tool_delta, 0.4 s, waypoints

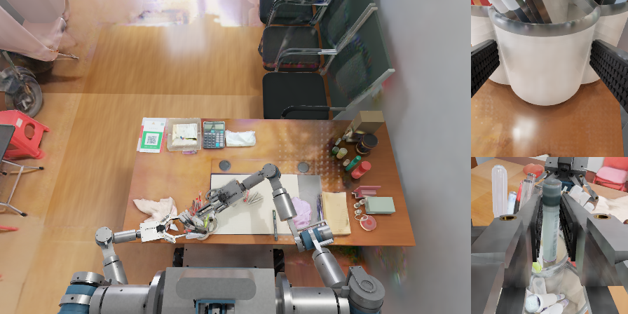R -149 1207 277, -83 38 -42, -47 -4 88, 14. L -216 1314 246, 91 34 24, 26 0 -97, 74. Camera 1365, 0 91 41, 100 0 0

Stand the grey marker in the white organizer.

R495500501500500500486 L500500500500500500481
